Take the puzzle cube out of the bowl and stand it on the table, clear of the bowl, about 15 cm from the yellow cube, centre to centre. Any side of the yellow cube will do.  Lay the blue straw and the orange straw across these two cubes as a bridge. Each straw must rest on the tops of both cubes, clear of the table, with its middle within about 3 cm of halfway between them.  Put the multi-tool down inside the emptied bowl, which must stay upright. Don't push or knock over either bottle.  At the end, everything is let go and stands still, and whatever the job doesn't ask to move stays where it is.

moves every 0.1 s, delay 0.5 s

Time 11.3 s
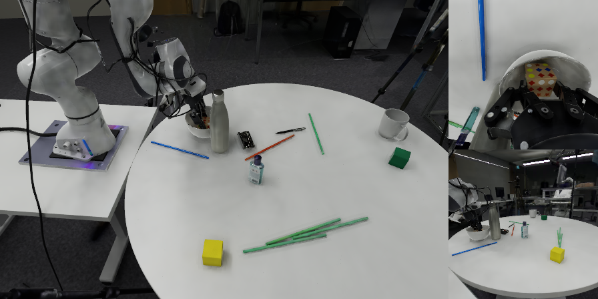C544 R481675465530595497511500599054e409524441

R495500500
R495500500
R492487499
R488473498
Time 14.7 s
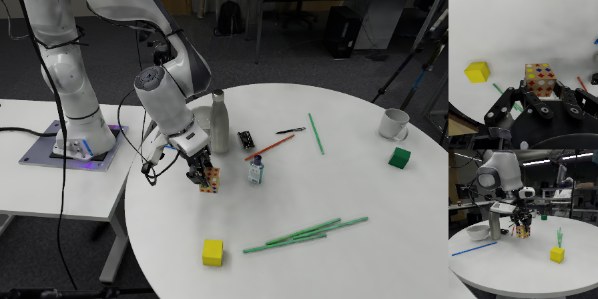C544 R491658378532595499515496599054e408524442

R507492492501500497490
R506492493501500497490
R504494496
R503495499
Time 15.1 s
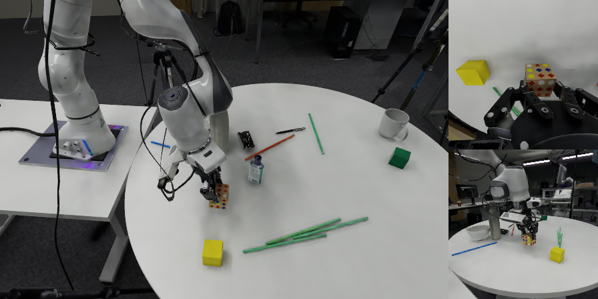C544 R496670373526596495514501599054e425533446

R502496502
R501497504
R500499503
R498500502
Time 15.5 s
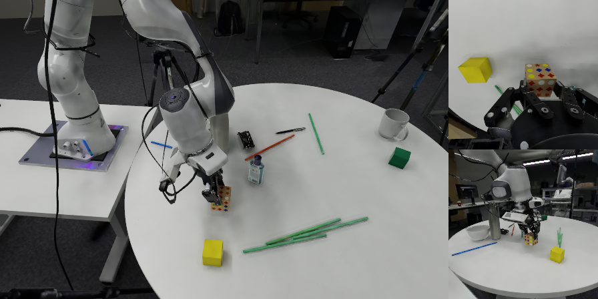C544 R497669371527596495514501599054e426534445

R497501501
R496502501
R496502501
R496502500
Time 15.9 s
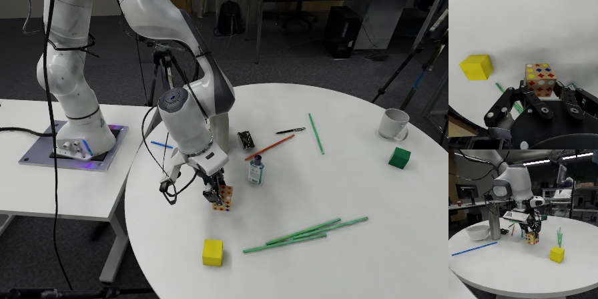C544 R498667371529596496514500599054e425534444

R497501500
hold
hold
hold
hold
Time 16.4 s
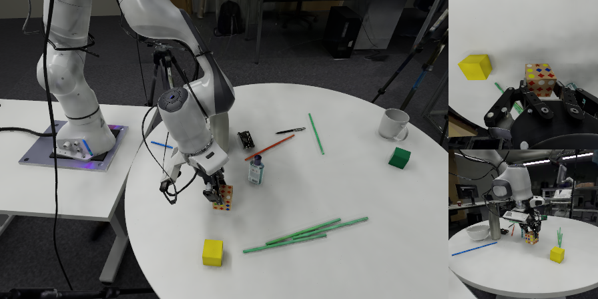C544 R498668371529596496514500599054e425533444

R502507496500498500490
R504515492500497500490
R503521492
R503526491499498500490
R504526492
R505524494
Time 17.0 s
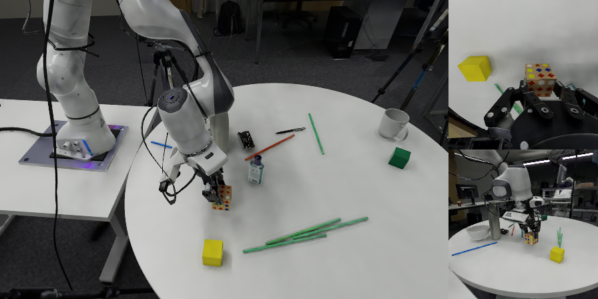C544 R498668372529596496514500599054e425533444

R506521494
R507517493
R507515492
R506513491
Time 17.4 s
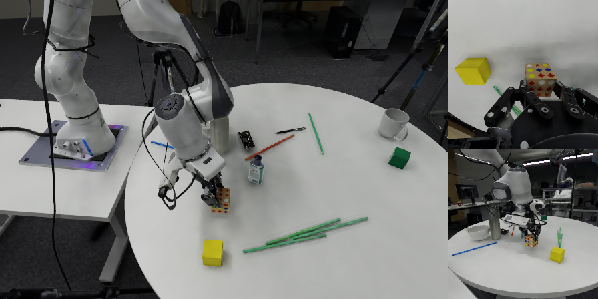C544 R496672371530595498511499599054e427535442

R506511491
R505509491
R506508491498501501524
R506508492498501501524
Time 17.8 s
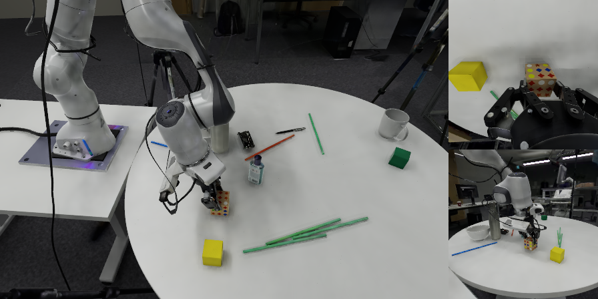C544 R496676372530595499510498599054e429537441

R505508492498501501524
R504508493498501501517
R502507495498501501508
R501505497
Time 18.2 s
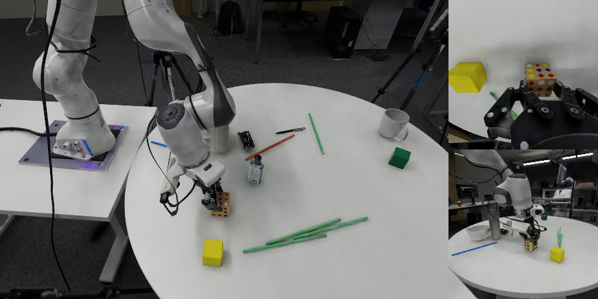C544 R496677372530595499510498599054e430537441

R501502498
hold
R500497500
R499497501
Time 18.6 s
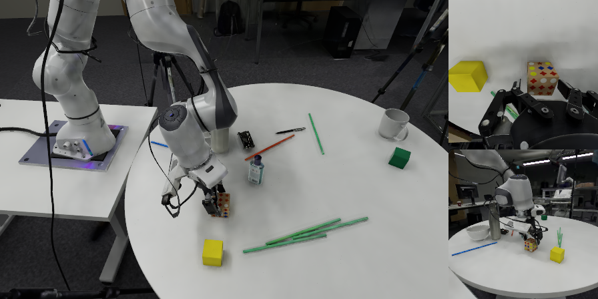C544 R498678370529596497511500599078e432539441

R499497501
R499497502
R499497502
R499497502
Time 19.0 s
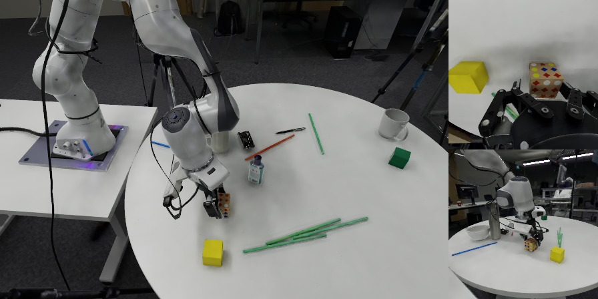C544 R498679369529596496511501599078e433540442

R499498502
R499498502
R498498502
R498499502
R497500502
R497500502
R498501501
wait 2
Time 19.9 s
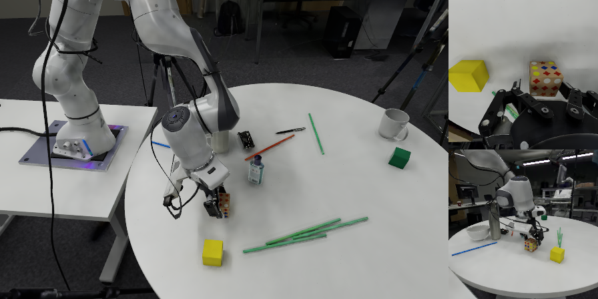C544 R499678369529596496511501599078e433540441

hold
hold
R497491502
R495483504
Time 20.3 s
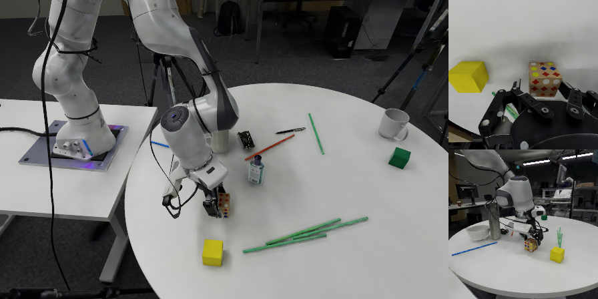C544 R498679370529596496511501599078e432539441

R494463504
R495447503
R513439510501504502488
R531439519502509502488
R549451531503515505491
R561463537502520507500
R567474541501525510500
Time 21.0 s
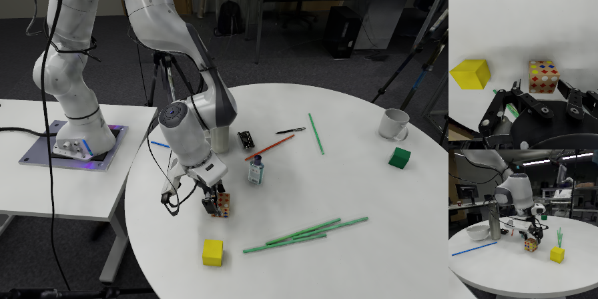C544 R497674369529596496511501599078e429537442

R568481541498528512500
R564489544496531513500
R560493546493532514500
R550499553491533514500
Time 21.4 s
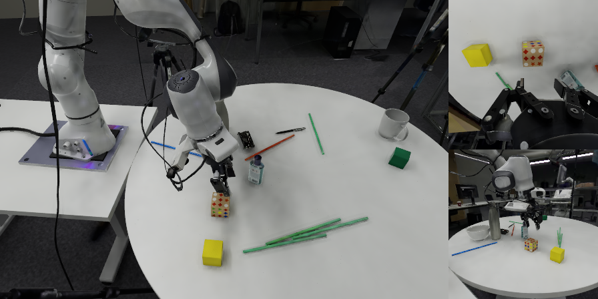C544 R509655376528596495522499597066e421531447

R542502558489534513500
R530506563488535512500
R522509567486535511500
R510512568485534510500
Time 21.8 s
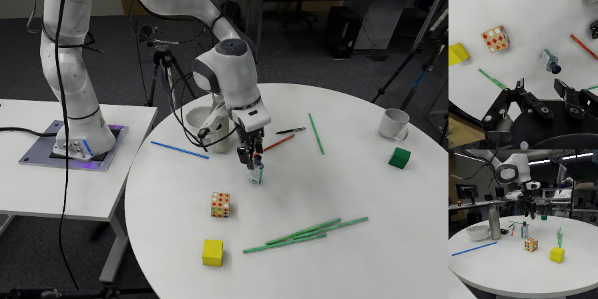C544 R527648393518598493549497587066e426535457

R501515568484533509500
R490518567484531508500
R483520565483530507500
R475522560483527506500
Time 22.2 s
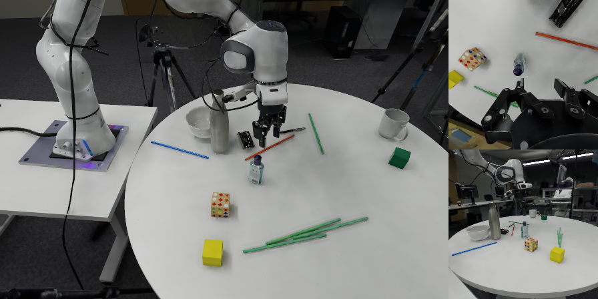C544 R536649412506599487573505569066e431543469

R469522556483524505500
R470520542486517504500
R472518529488512503500
R480510512491507502500
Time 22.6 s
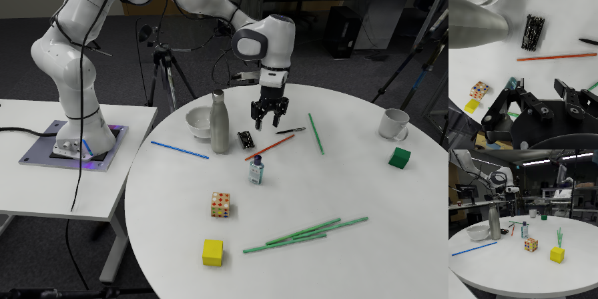C544 R535656438491597479591516537066e431552484

R486503501493505502500
R493497496494503501500
R496495496495502501500
R497495498495501501500
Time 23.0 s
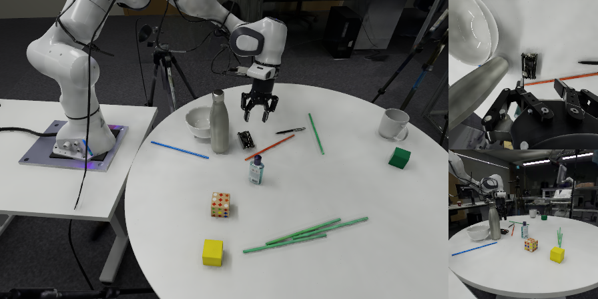C544 R528664454484595473596522519066e428556493

R497496500495501501500
R497497500495500501500
R498498500496500501500
hold
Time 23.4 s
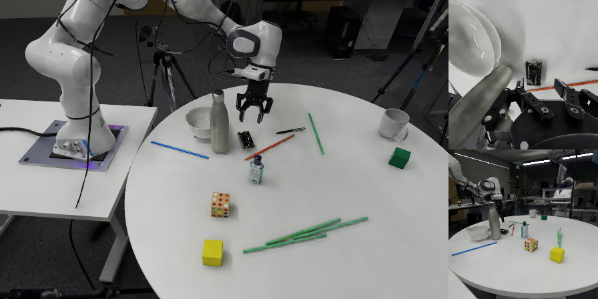C544 R524666455482594471596523514066e426558496

hold
R502499498
R502499499
R502499501
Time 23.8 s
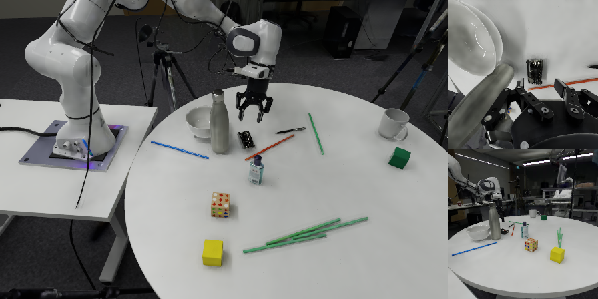C544 R523665456481593468596524512066e426558497

R502499502
R502499502
R502500501
hold
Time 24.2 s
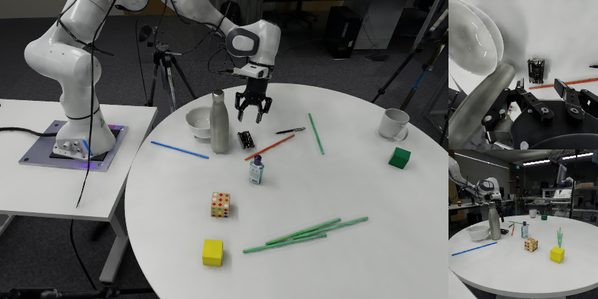C544 R523665455481592466596524512066e425559498

hold
hold
hold
hold
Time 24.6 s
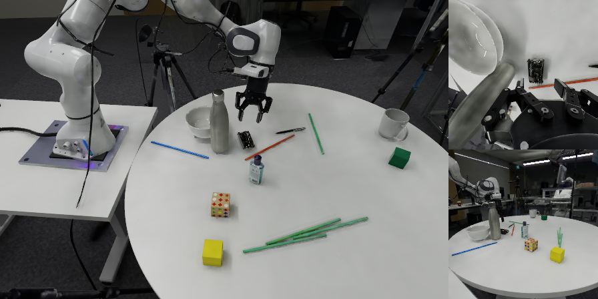C544 R523665455481592466596524512066e425559498

R500501502
R500501502
R500501502
hold
hold
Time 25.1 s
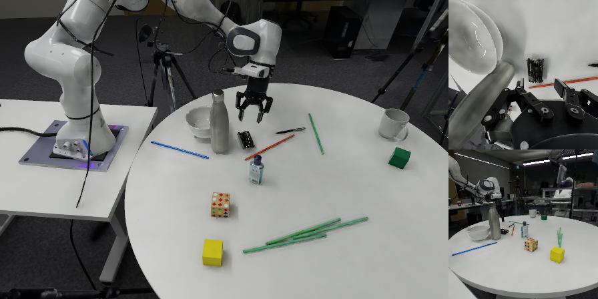C544 R524665455481592467596524512066e426559498

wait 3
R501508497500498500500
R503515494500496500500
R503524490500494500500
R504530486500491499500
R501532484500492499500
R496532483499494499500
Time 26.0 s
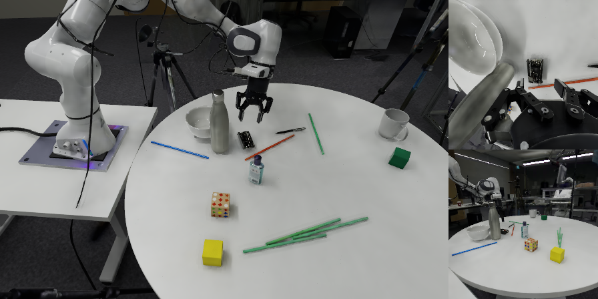C544 R524665455481592467596525512066e426559497

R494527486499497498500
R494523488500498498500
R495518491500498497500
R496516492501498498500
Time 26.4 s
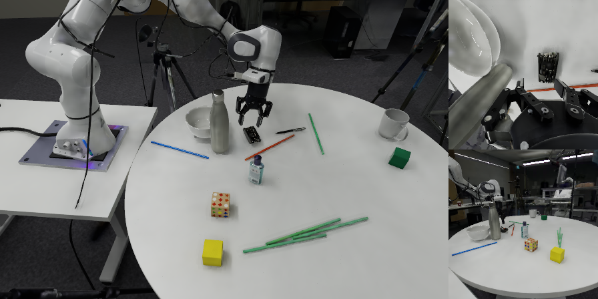C544 R524671454480592467595526516066e428560497

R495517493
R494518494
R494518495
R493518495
